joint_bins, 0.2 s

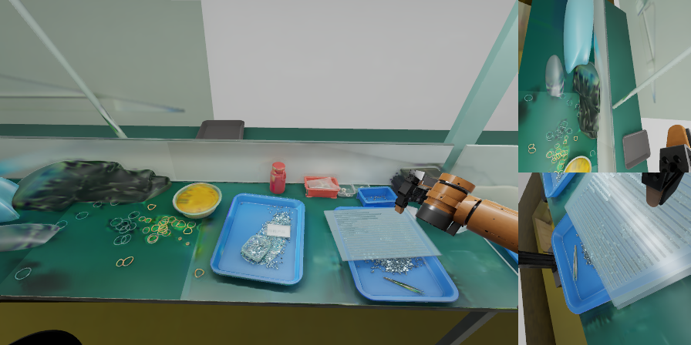R joints 135 -62 53 55 -3 -69 -98, 762 -573 881, -25 47 -85, -17 84 52, 150, tips -96 -47 167, -183 -206 115, -161 -231 110, -38 -90 41, -19 -109 34. L joints -151 18 -70 94 -36 -26 134, 792 655 1557, 58 5 -81, 63 60 49, 49, tips -96 74 149, -102 124 152, -77 141 150, -38 91 41, -19 109 34. Torso joints 579. Base. Camera 93 2 1549, 81 0 -59, 0 -100 0

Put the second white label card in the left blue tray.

128 125 126 116 126 138 132 255 128 128 128 128 128 128 128 128 128 128 128 128 128 128 128 128 128 128 128 128 128 128 80 128 128 128 128 128 128 128 128 128 128 128 128 128 128 128 128 128 128 128
